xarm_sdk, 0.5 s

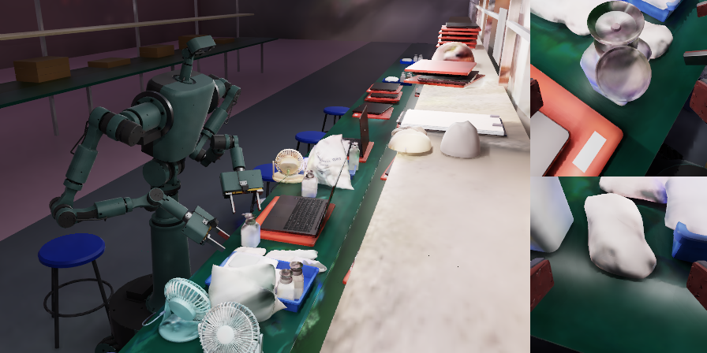R 305 -282 51, 79 19 -59, 23 -97 0, 78. L 329 -128 117, 40 -57 -72, -82 -57 0, 86. Camera 965 -1677 853, -32 88 -34, 94 34 0
right.set_servo_cartesian([304.7, -282.5, 50.7, 179.9, -54.2, 13.6])
right.set_gripper_position(774)
left.set_servo_cartesian([329.3, -128.3, 116.5, 180.0, -44.3, -54.9])
left.set_gripper_position(849)

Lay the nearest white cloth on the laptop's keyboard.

right.set_servo_cartesian([326.1, -274.0, 30.8, 180.7, -56.8, 10.4])
right.set_gripper_position(772)
left.set_servo_cartesian([349.0, -153.3, 83.6, 180.7, -44.4, -55.0])
left.set_gripper_position(850)
